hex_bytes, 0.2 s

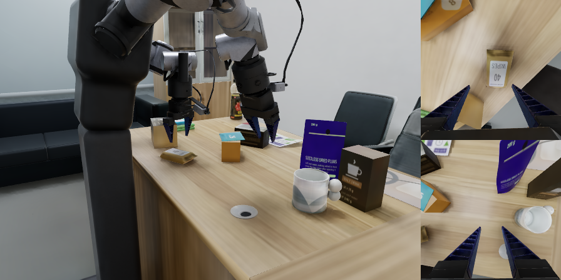R 162 264 889, 33 90 27, 63 1 -78, 50. L -117 343 1158, 0 100 0, -49 0 -87, 100. Camera 427, 0 29 96, 100 0 0

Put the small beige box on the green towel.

8008008008008008008318468EE80A7FA7E989407D
